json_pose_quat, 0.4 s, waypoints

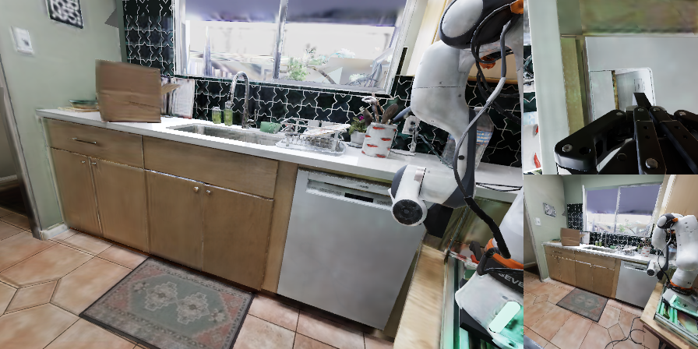R 211 -378 -110, -1 -96 -28, 0 28 -96, 0. Camera 179 633 247, 60 -73 -34, -75 -66 10
{"arm": {"position": [0.211, -0.378, -0.110], "rotation": [0.003, -0.005, -0.800, 0.601], "gripper": 0.000}}

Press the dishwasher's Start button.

{"arm": {"position": [0.202, -0.373, -0.096], "rotation": [0.011, -0.016, -0.792, 0.610]}}
